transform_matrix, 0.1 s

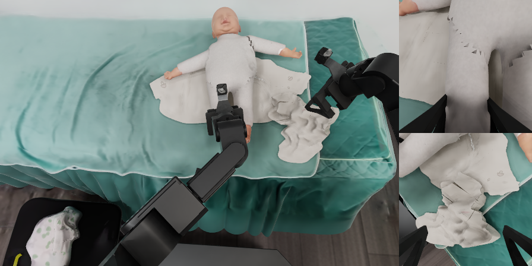R 570 -246 154, 27 33 -90, 78 -63 0, 99. L 560 12 50, 68 13 -72, 20 -98 1, 42. Camera 189 19 738, 40 7 -91, 7 -100 -5
right matrix: 0.569 0.777 0.270 0.570 0.704 -0.630 0.329 -0.246 0.426 0.003 -0.905 0.154; gripper: 0.099
left matrix: 0.701 0.201 0.684 0.560 0.150 -0.979 0.135 0.012 0.698 0.008 -0.716 0.050; gripper: 0.042

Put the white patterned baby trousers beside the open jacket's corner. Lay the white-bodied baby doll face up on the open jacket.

right matrix: 0.569 0.777 0.270 0.570 0.704 -0.629 0.329 -0.246 0.426 0.003 -0.905 0.154; gripper: 0.100
left matrix: 0.707 0.207 0.676 0.558 0.154 -0.978 0.138 0.013 0.690 0.007 -0.724 0.046; gripper: 0.000
